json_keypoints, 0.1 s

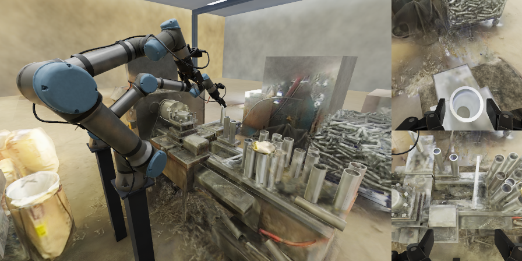R 370 -334 1352, 49 2 -87, 1 -100 -1, 88. L 920 -48 1122, 60 -22 -77, -34 -94 0, 64. Camera -240 -1058 1496, 60 71 -37, 76 -64 0
{"right": {"points": [310.4, -336.6, 1455.9, 369.2, -280.7, 1352.4, 370.4, -388.3, 1350.9]}, "left": {"points": [848.4, -21.9, 1214.6, 906.1, -87.3, 1122.1, 934.7, -8.4, 1122.2]}}

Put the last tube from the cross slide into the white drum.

{"left": {"points": [850.1, -22.8, 1210.5, 907.8, -88.3, 1118.1, 936.4, -9.3, 1118.1]}}
